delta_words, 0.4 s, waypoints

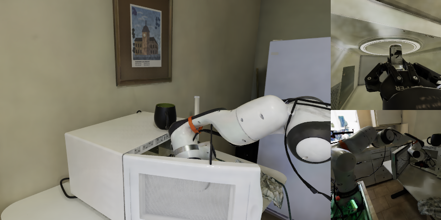R -93 495 861, -83 48 29, -34 0 -94, 43. Camera 602, 0 22 98, 100 -1 0

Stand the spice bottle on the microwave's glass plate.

R left 1 down 4 away 2 tipaway 0 close 40
